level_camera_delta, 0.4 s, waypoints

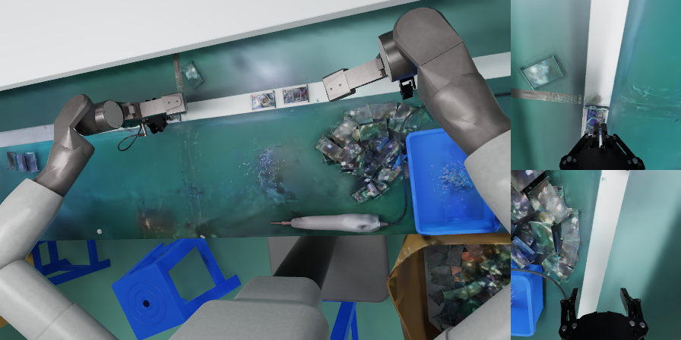R 45 798 113, 0 100 0, -29 -1 96, 70. L -547 853 30, 1 100 0, 21 0 -98, 4. Camera 895, -32 94 -12, 95 32 0

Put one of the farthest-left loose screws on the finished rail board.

R500500500500500500501 L492511507500501500510
